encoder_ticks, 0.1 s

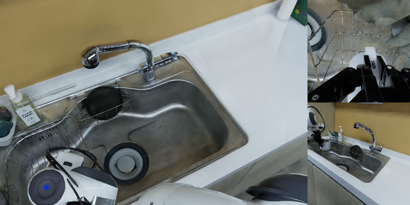R joints 56 43 -15 -89 -6 146 46, 579 507 -1, 32 2 -95, -7 100 0, 16. Camera 239 391 815, 51 -27 -82, -48 -88 0
2685,2536,1875,1034,1984,3714,2569,16

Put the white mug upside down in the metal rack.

2697,2563,1862,1052,1975,3726,2597,0
